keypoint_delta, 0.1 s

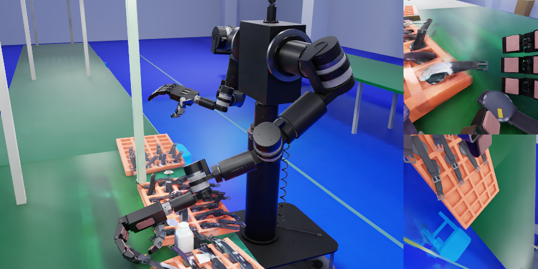R -177 676 2221, -86 38 -33, -36 0 93, 117, tips -38 84 167, 68 210 227, 65 238 202, 65 257 170. L -205 911 1234, -26 96 10, 59 8 80, 55, tips -23 -98 157, -24 -153 167, -30 -176 144, -30 -194 115. Camera 945, 0 34 94, 100 0 0

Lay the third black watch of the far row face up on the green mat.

Rt500500500i500500500m500500500r500500500 L500501500497500496503501504t501500500i499501500m500500500r500500500
